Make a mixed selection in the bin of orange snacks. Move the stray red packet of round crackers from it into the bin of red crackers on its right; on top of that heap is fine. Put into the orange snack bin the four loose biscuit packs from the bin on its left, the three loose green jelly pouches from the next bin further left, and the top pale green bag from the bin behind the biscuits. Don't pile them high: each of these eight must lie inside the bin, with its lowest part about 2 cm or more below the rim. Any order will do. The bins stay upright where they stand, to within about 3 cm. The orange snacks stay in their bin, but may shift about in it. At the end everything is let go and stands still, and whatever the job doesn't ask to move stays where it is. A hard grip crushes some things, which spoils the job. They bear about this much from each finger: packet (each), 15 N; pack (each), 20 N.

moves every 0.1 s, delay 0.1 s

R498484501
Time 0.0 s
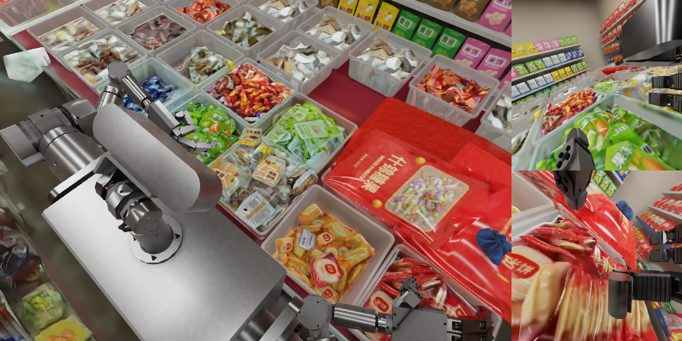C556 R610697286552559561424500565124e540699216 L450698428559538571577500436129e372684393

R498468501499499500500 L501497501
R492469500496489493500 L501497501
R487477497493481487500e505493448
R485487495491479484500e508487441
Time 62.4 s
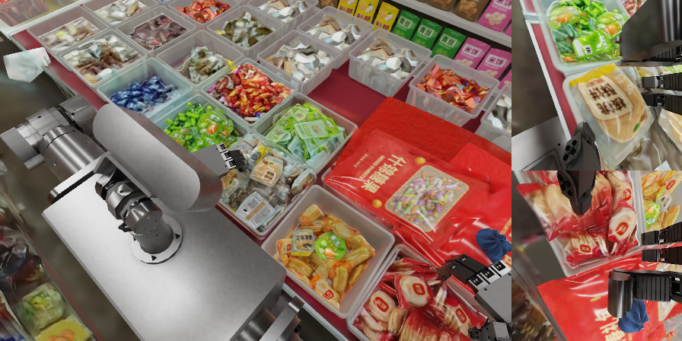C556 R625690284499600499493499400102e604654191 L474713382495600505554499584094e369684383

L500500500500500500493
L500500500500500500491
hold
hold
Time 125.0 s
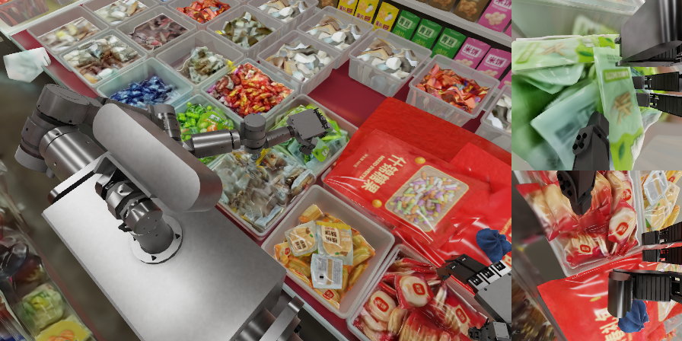C556 R625690284499600499493499400103e604654191 L551727432491599504555501583053e439671386

L500495500
L500489500
L499483499
L498475499
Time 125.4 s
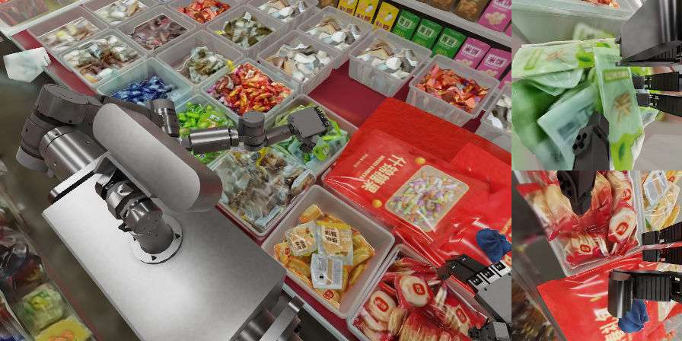C556 R625690284499600499493499400103e604654191 L551722432491599505555501583053e437669390

L497470498
L498470498
L498472498
L499484500
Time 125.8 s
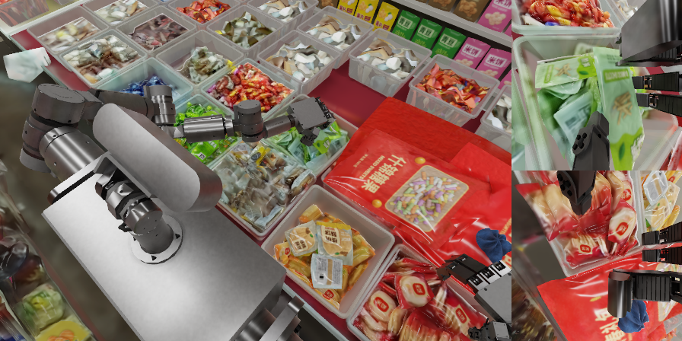C556 R625690284499600499493499400103e604654191 L550710431491599505555501583053e435665397

L499496501
hold
hold
hold
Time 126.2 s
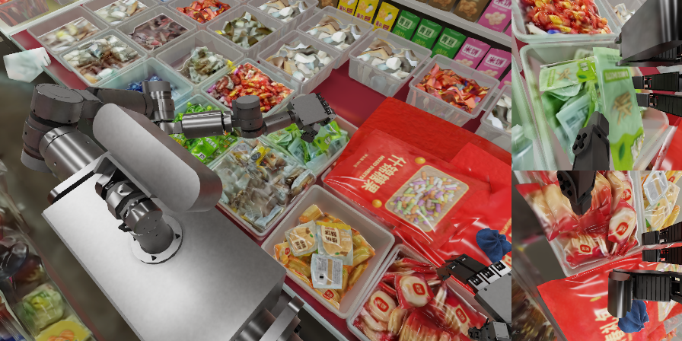C556 R625690284499600499493499400103e604654191 L550709431491600505555501583053e434663400

hold
L500481499
L500462498
L499453484498503499500
L497453470496506499500
L495471453495509499500
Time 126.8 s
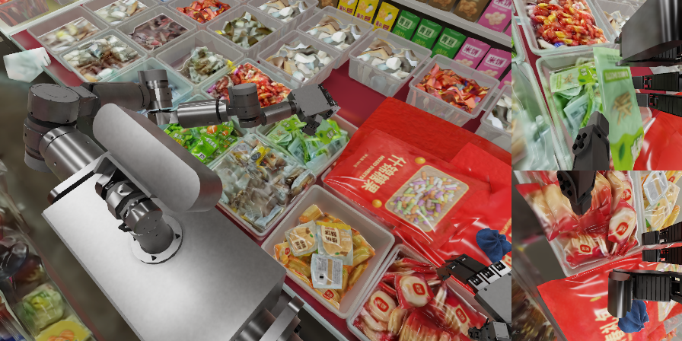C556 R625690284499600499493499400103e604654191 L549692424491600502559503581053e433658405

L494488442495510499500
L493500438494511499500
L493501438494512498500
L493503438493513499500
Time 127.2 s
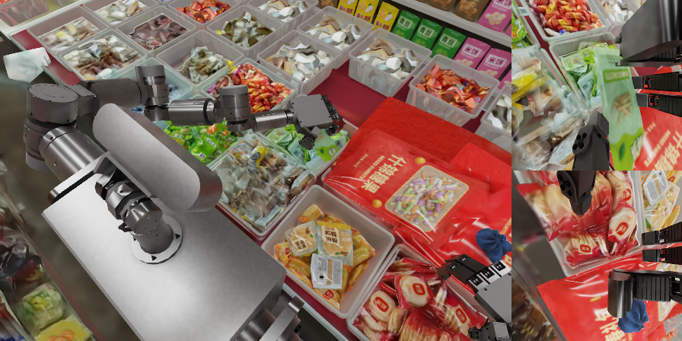C556 R625690284499600499493499400103e604654191 L547688398494600496571507570053e431657407

L493502438493513499500
L494502437493513498500e499512492
L494502437493513498500e501513490
L494501436493513498500
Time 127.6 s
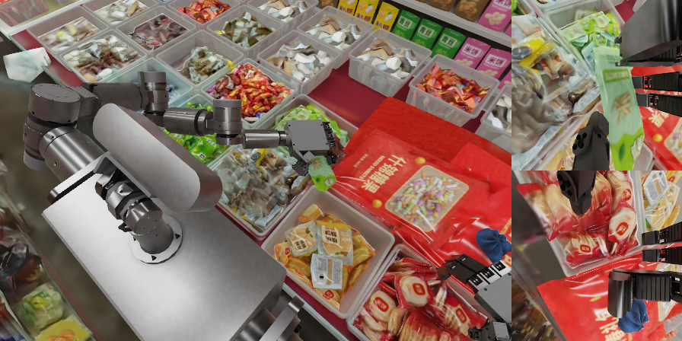C556 R625690284499600499493499400103e604654191 L544690373494599486583512554053e430661404

L494501437494513498500
L493503437494512499500
L493504437494511499500
L494520444495510499500
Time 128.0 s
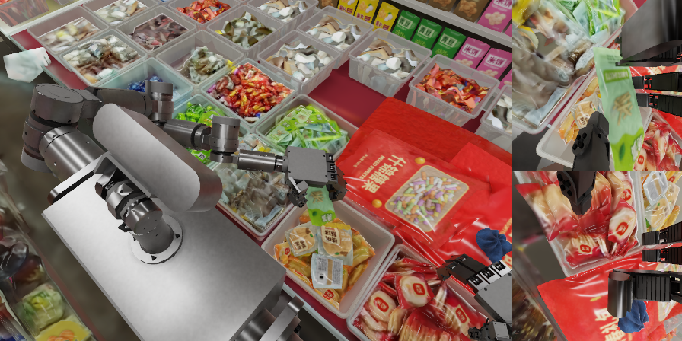C556 R625690284499600499493499400103e604654191 L542691347493597479591515538053e431667398

L495535452495509499500
L497548472497506499500
L499554488499503499500
L499546496
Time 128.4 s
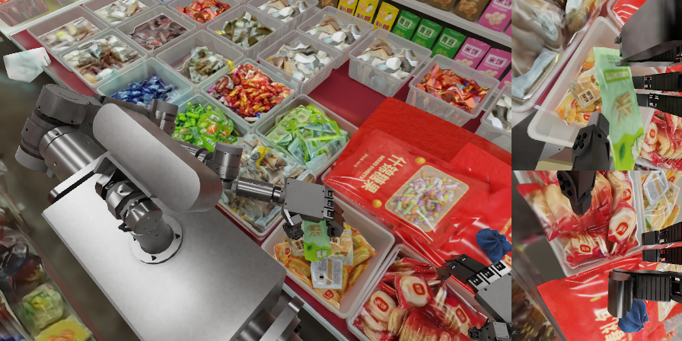C556 R625690284499600499493499400103e604654191 L541709333493597475595514528052e429676390

L499536498
L500524499
L499517499
L500509500500500500518
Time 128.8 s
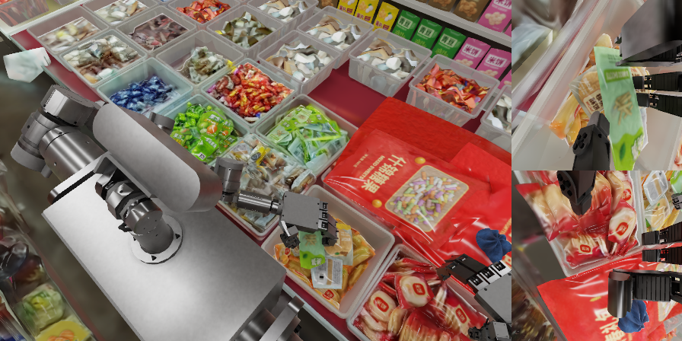C556 R625690284499600499493499400103e604654191 L540721333492597476595515528052e425681385

L500502500500500500518
L500499500500500500516
hold
hold
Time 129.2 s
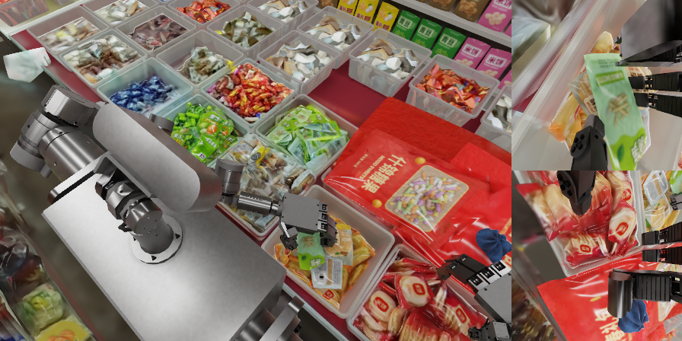C556 R625690284499600499493499400103e604654191 L540722333492597476595515528061e425682384

hold
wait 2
L499499501500499501519
L499498502500498503519
L499498503500498503525
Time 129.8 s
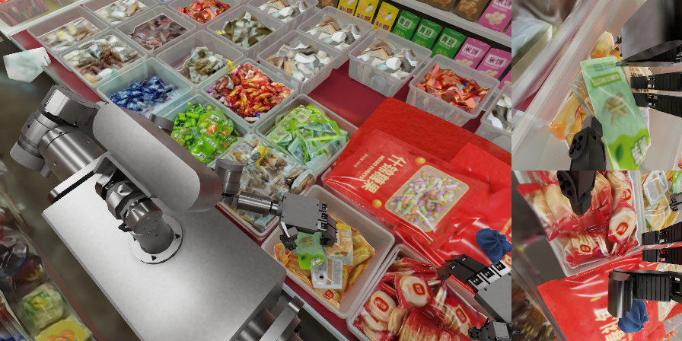C556 R625690284499600499493499400103e604654191 L540722334491596475594517529073e425681384

L498498504499499502519
L499499502499499501509
hold
hold
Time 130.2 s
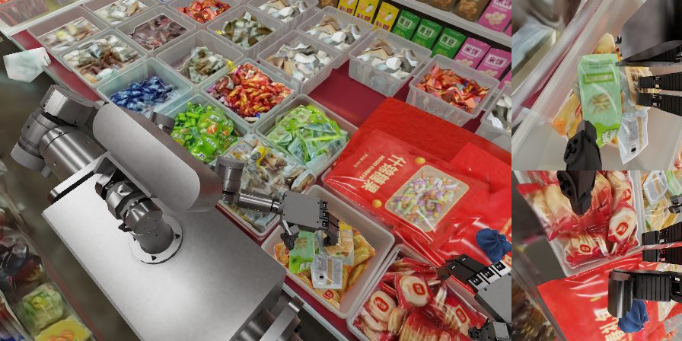C556 R625690284499600499493499400103e604654191 L540721334489596474594518530090e426680385

hold
hold
L500483500
L500467500
L498455504501497501500
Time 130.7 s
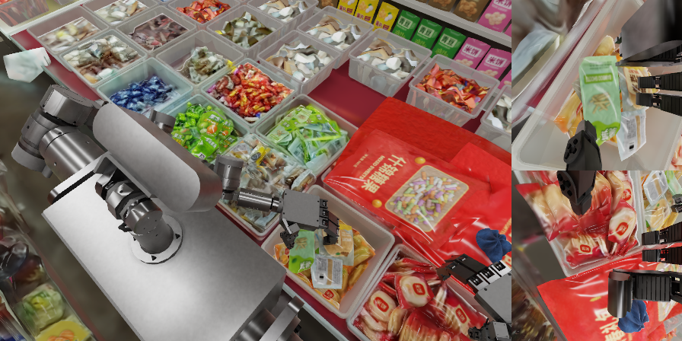C556 R625690284499600499493499400103e604654191 L540714334490596474593519530091e427678387

L496450508502494501500
L491457522502488501500
L486467534502483501500
L484482546502477500507
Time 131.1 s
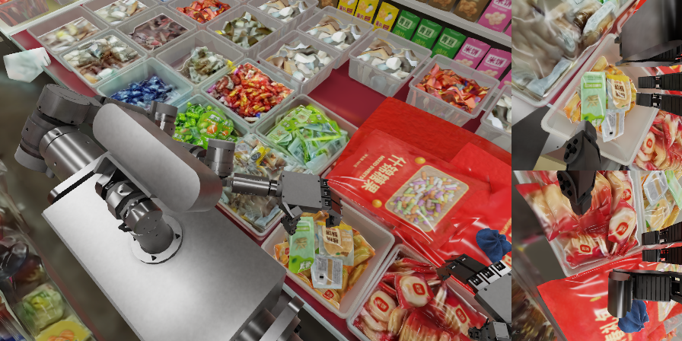C556 R625690284499600499493499400103e604654191 L536695342492597475587519546091e429676389

L484493554503473499507
L483499555503472500506
L484499554502473501500
L482501554502473503500e502504489
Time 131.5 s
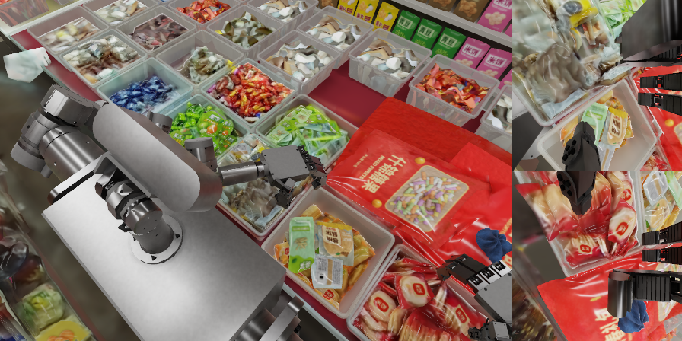C556 R625690284499600499493499400103e604654191 L529694366502598478562516577098e426681384

L480502553502473504500
L476502552502473505506
L473503552502473507506
L469503551503474509505
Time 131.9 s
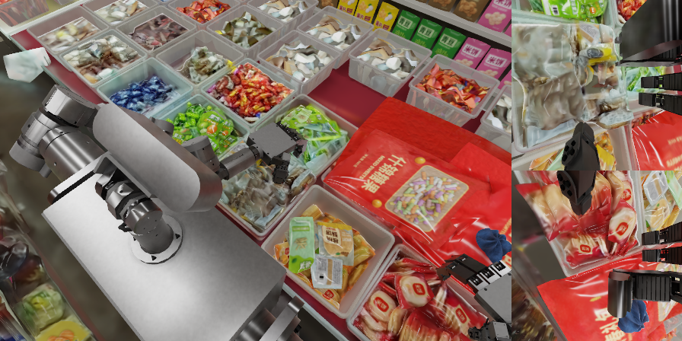C556 R625690284499600499493499400103e604654191 L519695388502598482525516595103e429681380

L466503550503475511500e512490505
L462502547503475511505e512488509
L460500545504475511500
L457499542504475511505
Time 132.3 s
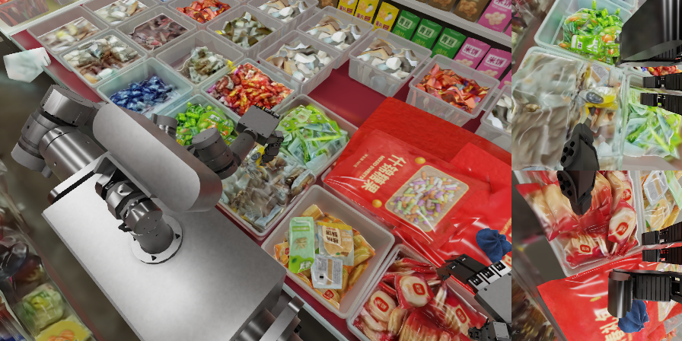C556 R625690284499600499493499400103e604654191 L502696409492599486486512598107e433678381

L456498540503475511500
L455496537502475510505
L455494535502475509500
L454493536502474508505
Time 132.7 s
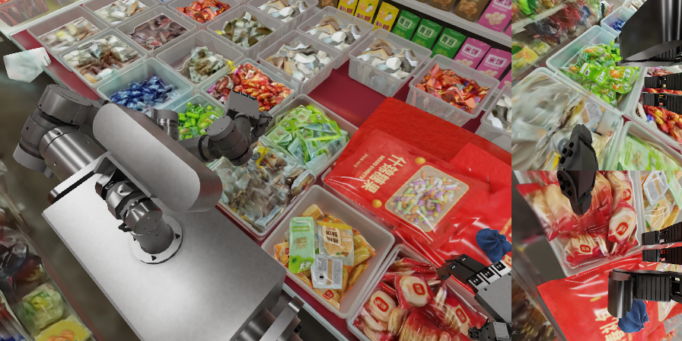C556 R625690284499600499493499400103e604654191 L484694424482597485450505587111e436674385

L453492536502473508500
L454497538502475507505
L455502541501476506500
L467520532501482504500
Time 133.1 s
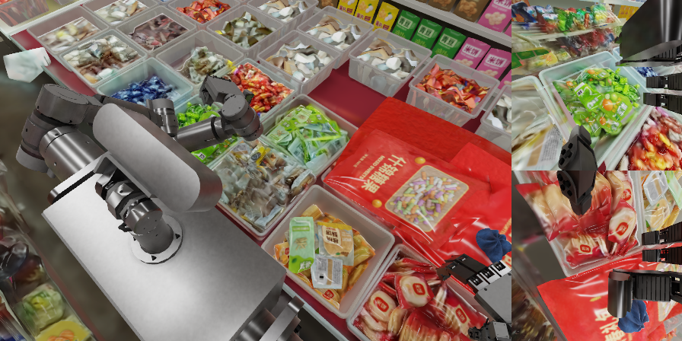C556 R625690284499600499493499400103e604654191 L464693440478595479422496562116e437671389

L480536522502488503500
L490536510500494502500
L496528502
L499515500
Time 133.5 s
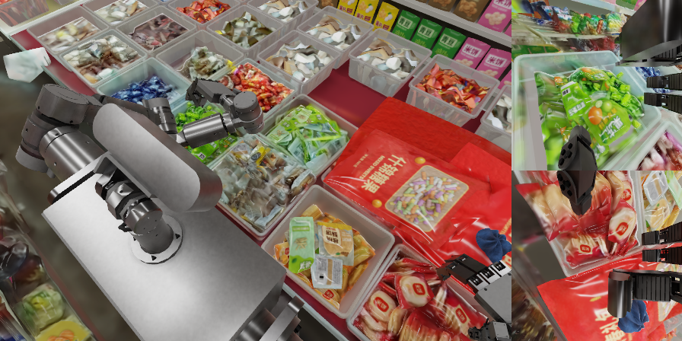C556 R625690284499600499493499400103e604654191 L458706447479596479415493552117e437671390

L500504499
hold
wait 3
L496511502499503499500
L492522504498506498500
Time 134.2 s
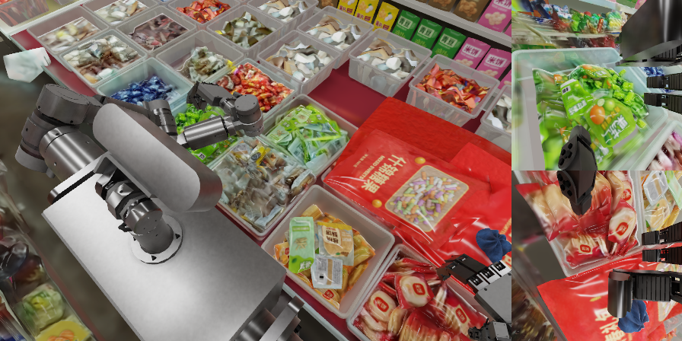C556 R625690284499600499493499400103e604654191 L459709446480596479416494554117e435673389

L491527503498505499500
L494527502499504499500
L497520501
L499514500
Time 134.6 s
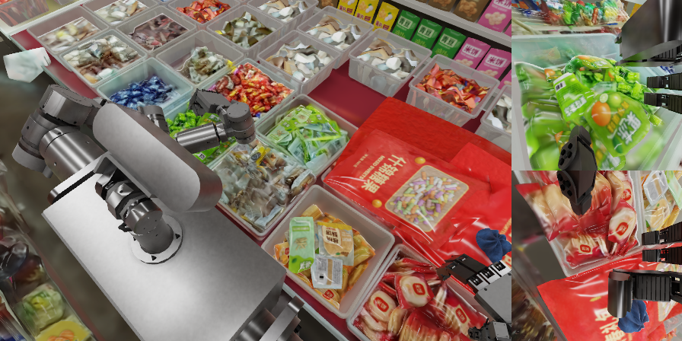C556 R625690284499600499493499400103e604654191 L455719447480595478420497559117e430677389

L500511500
L500510499
L500506499
hold
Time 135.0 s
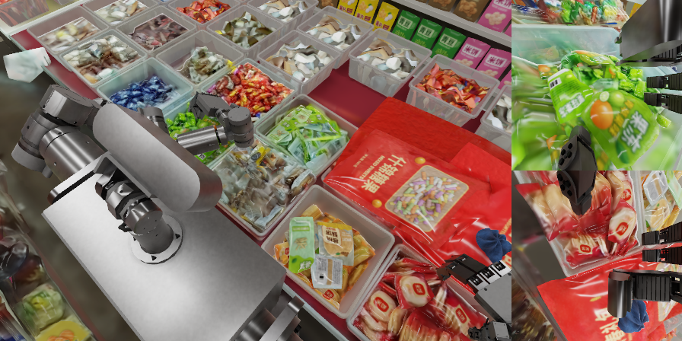C556 R625690284499600499493499400103e604654191 L455722448479595479420495559117e430678388

hold
hold
L501502500499500500495
L502502500499500500495
L503502499500501500491
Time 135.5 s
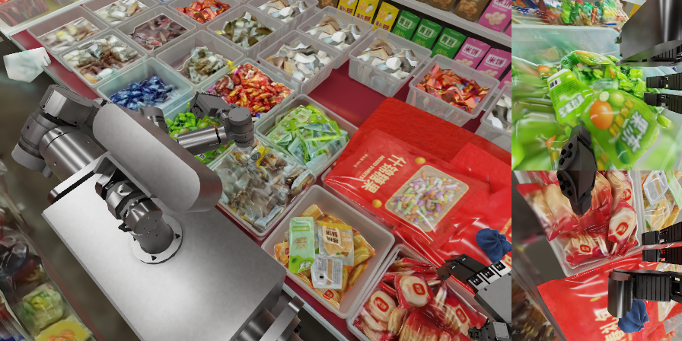C556 R625690284499600499493499400103e604654191 L455722448478595478420495559116e430678388

L504503499501502500491
L504504499501501500491
L505504498500501499495
L505504498500501499492
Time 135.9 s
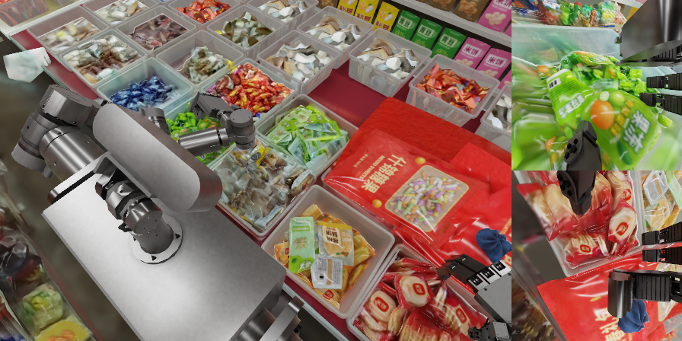C556 R625690284499600499493499400103e604654191 L455723448476595479420493560101e431677387

L505504497500501499491
L504503498500501498491
L504506495499501498491
L502502498500500499495
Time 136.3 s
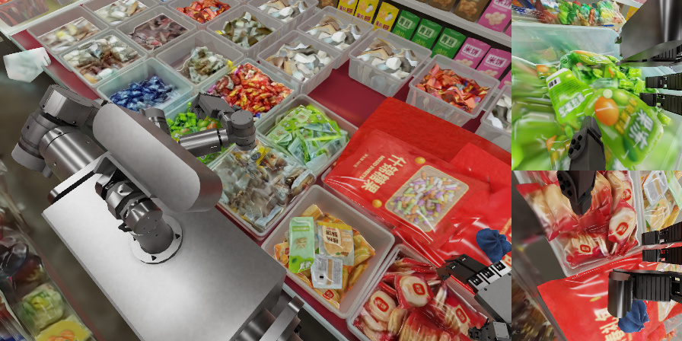C556 R625690284499600499493499400103e604654191 L457722449477596481421493561073e431678387

L500506495498500500505
L499501498
hold
hold
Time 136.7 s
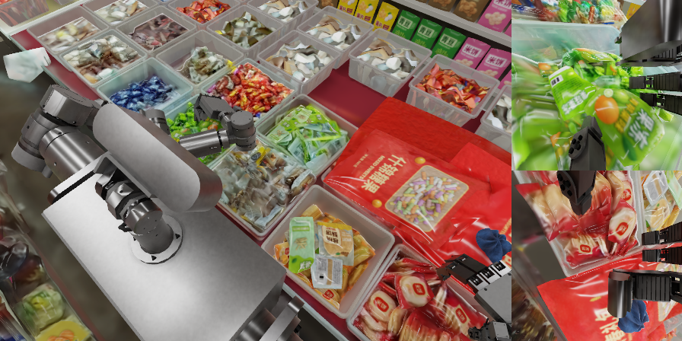C556 R625690284499600499493499400103e604654191 L457723447477595480421494562074e431678386

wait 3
L500500500500500500495
L500500500500500500495
L500500500500500500496
hold
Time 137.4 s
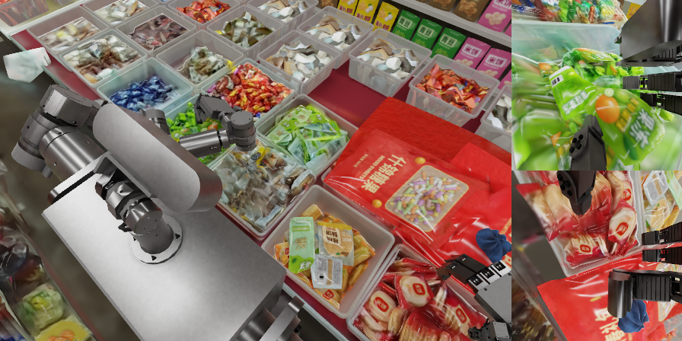C556 R625690284499600499493499400103e604654191 L457723447477595480421494561064e431678386

hold
hold
hold
hold
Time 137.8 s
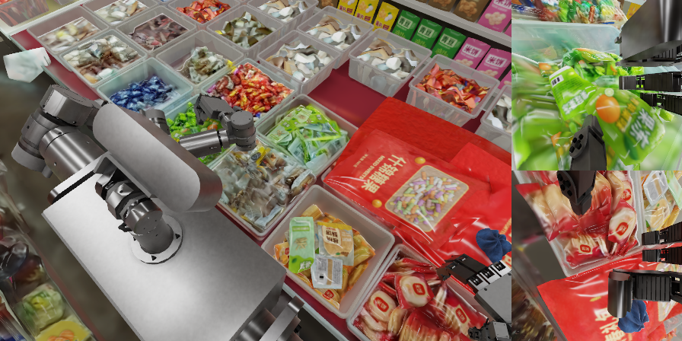C556 R625690284499600499493499400103e604654191 L457723447477595480421494561061e431678386

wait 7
L500494499
L500488499
L500476498
L500466497
L501460497
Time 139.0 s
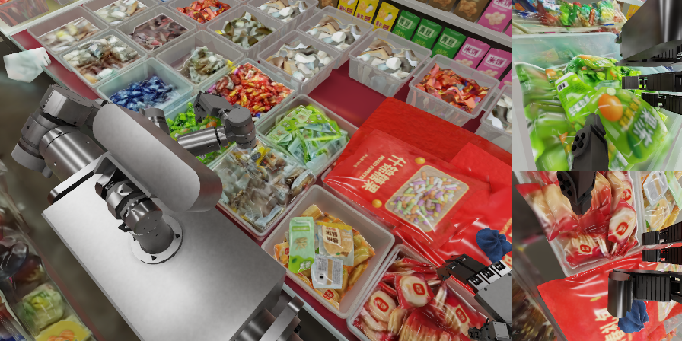C556 R625690284499600499493499400103e604654191 L458715445477595478422495562060e431677388

L501458496
L501475498
L500493500
hold
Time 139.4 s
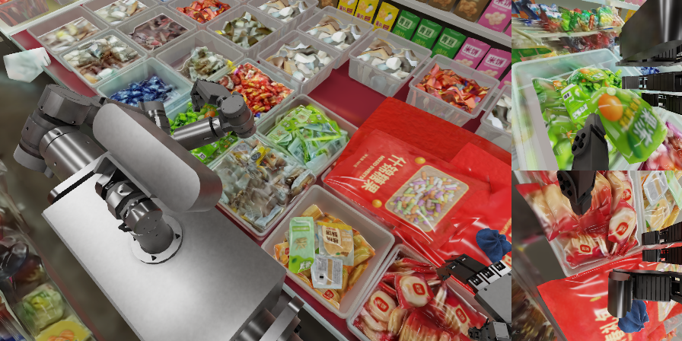C556 R625690284499600499493499400103e604654191 L458704444478595479421495562060e431675391

hold
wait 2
L504483496
L508466492500501500500
L524466480500508499500
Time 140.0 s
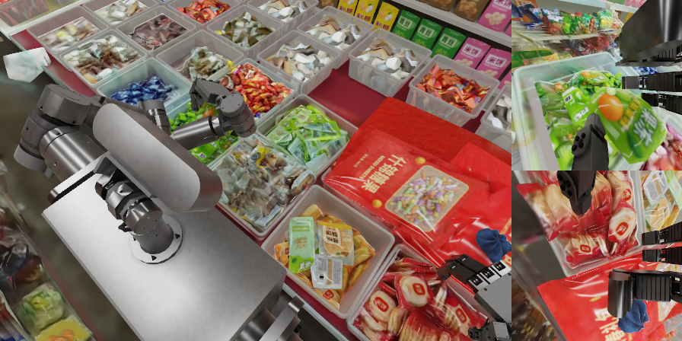C556 R625690284499600499493499400103e604654191 L458697443477595479422494562060e433674391

L538474468500515499500
L547486464499520498500
L550495464498522498500
L553497465499525498500
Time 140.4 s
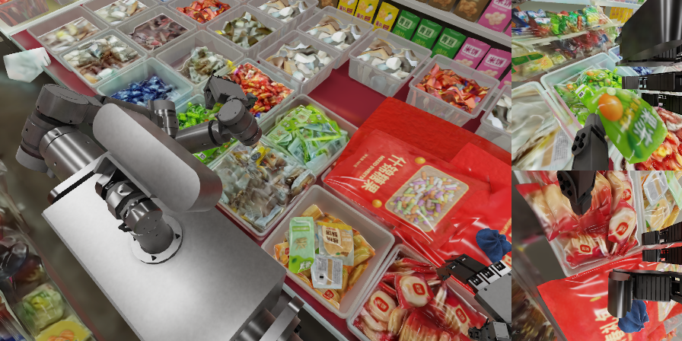C556 R625690284499600499493499400103e604654191 L477690429474595484440497580060e438672387

L553497467500527497500
L552496466500527495500
L552496465500526494500
L551496464501525494500e504495501
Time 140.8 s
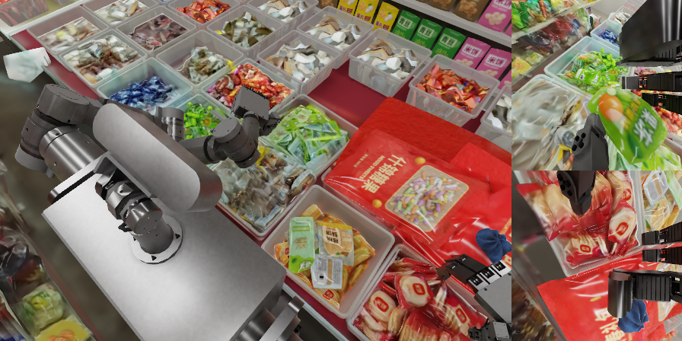C556 R625690284499600499493499400103e604654191 L499689415475597495476499597060e441672382

L550496463502525493500e503493505
L548495463503525493500
L547497460504524493500
L545497458504523493500
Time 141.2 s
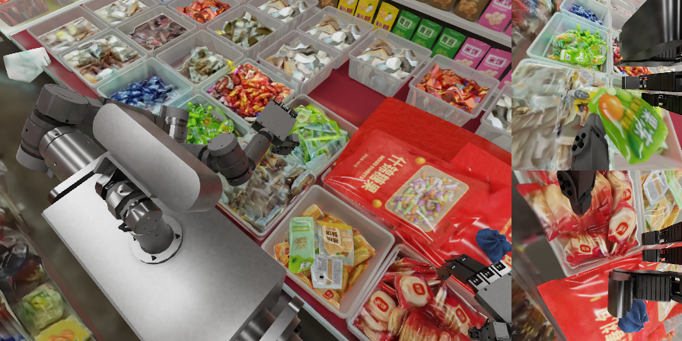C556 R625690284499600499493499400103e604654191 L521687399486599506512496599060e442671381

L544498457504523494500
L542499455505523495500
L541499453506523496500e508491501
L539500451505524498500e510488502
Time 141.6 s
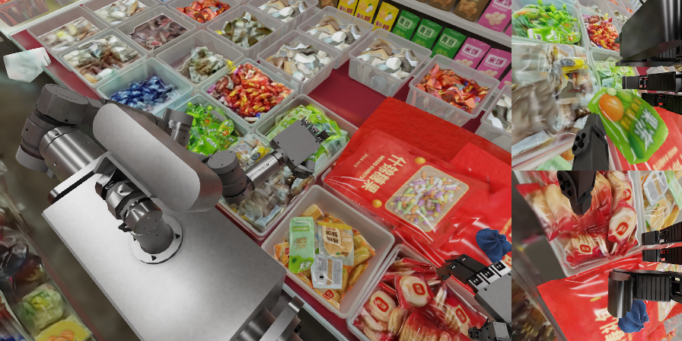C556 R625690284499600499493499400103e604654191 L539688380497599515544488589060e443670379

L537500451506524500500
L534503449505524502500
L533504447504524504500
L531505446502524506500
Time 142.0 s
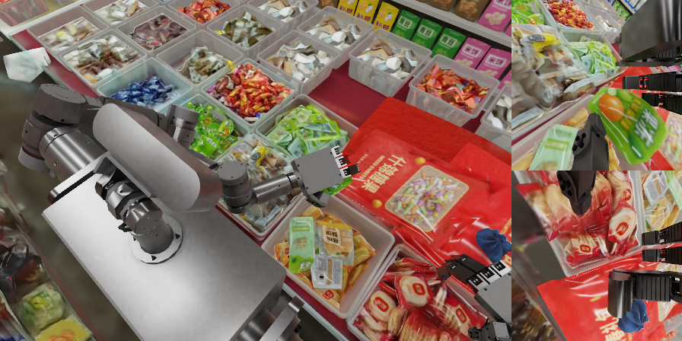C556 R625690284499600499493499400103e604654191 L554689359501597523573484567060e448665378

L530505446501524508500
L530511450501521507500
L530516453500519506500
L522533467499515504500e510492481
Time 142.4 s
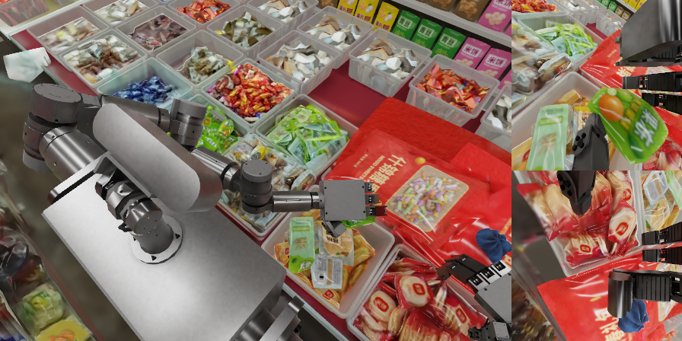C556 R625690284499600499493499400103e604654191 L566694341497597525590491543060e454659375

L514545479499511501500
L506543489501506501500
L501535496
L500524499
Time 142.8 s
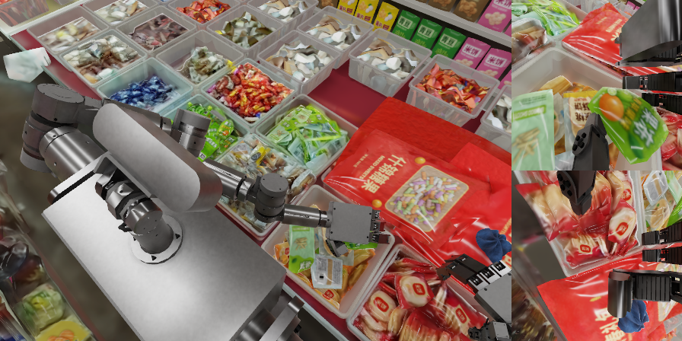C556 R625690284499600499493499400103e604654191 L571711334498597525595494531060e455661366

L499517498
L500510500
L500507499
L500506500
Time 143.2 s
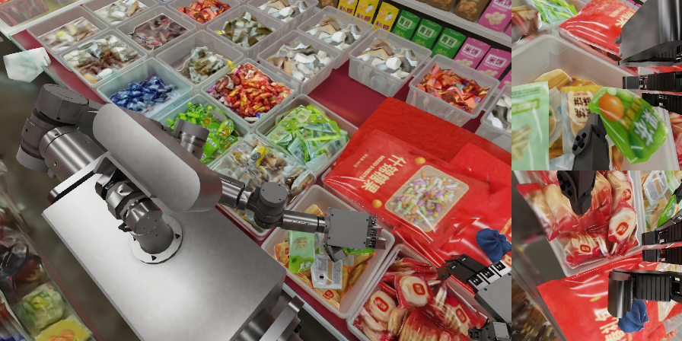C556 R625690284499600499493499400103e604654191 L571717334498597525595494531060e454664362

L500506499
L500503500500500500540
L500501499500500500540
L500500500500500500513
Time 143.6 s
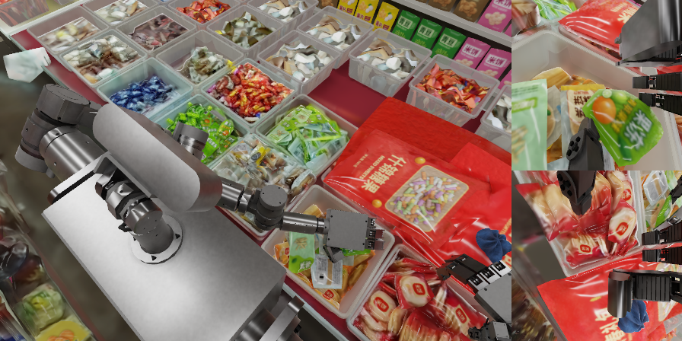C556 R625690284499600499493499400103e604654191 L571719334498597525595494531093e453665360

hold
hold
hold
L495500501499499501522
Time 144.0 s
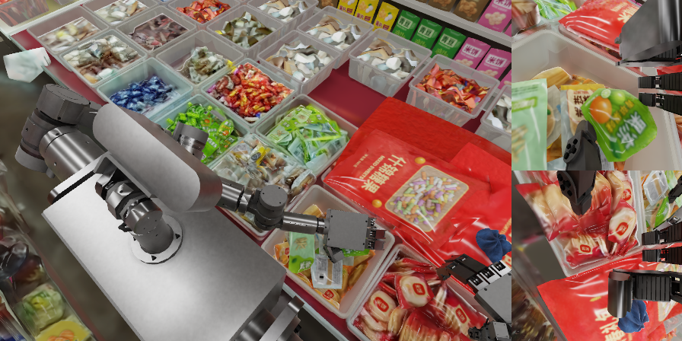C556 R625690284499600499493499400103e604654191 L571719333498597525595494531093e453665361

L489500503499498502522
L492500502500499502510
L497501502
hold
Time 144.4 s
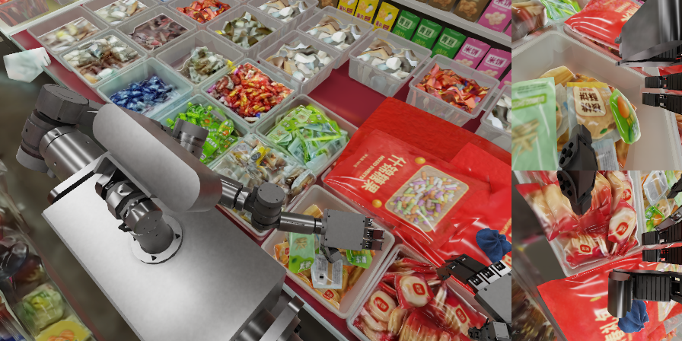C556 R625690284499600499493499400103e604654191 L568718333496597524595496532112e453665364

hold
hold
L500491500
L500481501
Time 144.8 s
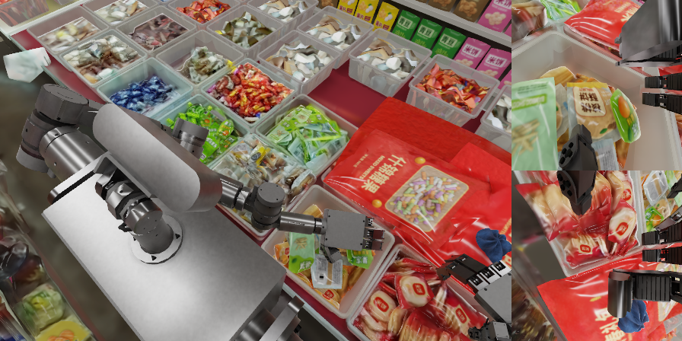C556 R625690284499600499493499400103e604654191 L568717333495597524595497532112e453663366

L495468506499498500500
L490459512498496500500
L482461522497494500500
L476466530497492499500
